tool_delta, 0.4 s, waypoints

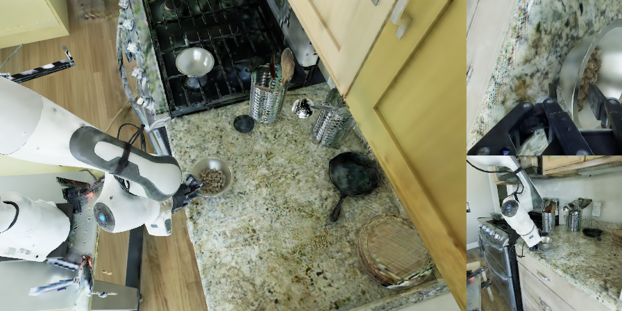R -103 906 331, 49 74 46, 54 -67 51, 38. Camera 945, 0 90 44, 100 -1 0

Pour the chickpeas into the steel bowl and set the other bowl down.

R501500499500500500501
